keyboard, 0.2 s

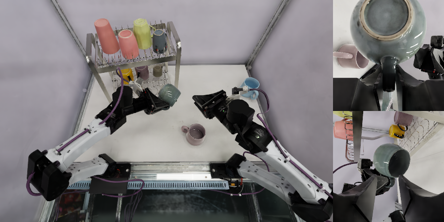R 116 533 357, -44 21 87, 34 94 -5, 37. L -19 581 367, 83 27 49, 35 -93 -8, 17. Camera 848, -2 87 50, 100 2 0

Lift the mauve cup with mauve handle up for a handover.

R> d16 f44 s9 k5 q5 l18 L> a20 f22 w7 i12 q3 j9 x17
